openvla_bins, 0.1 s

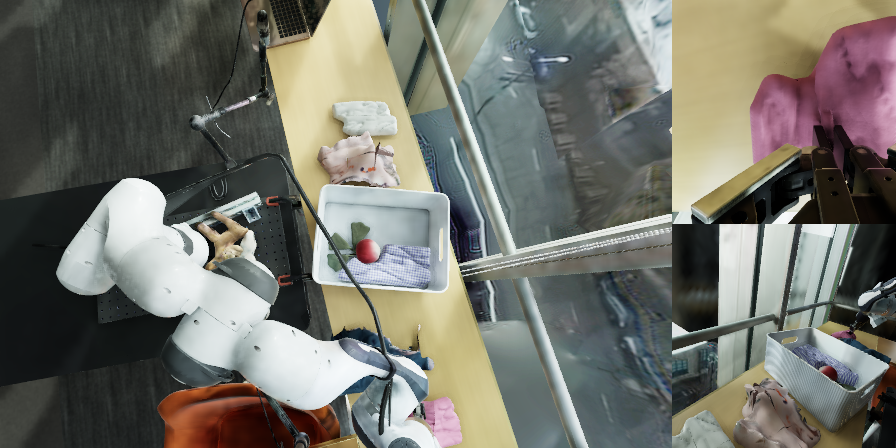R 232 549 878, 32 37 87, 7 -93 37, 9. Camera 1075, 0 -20 -98

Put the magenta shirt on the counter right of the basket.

128 129 135 128 128 128 0
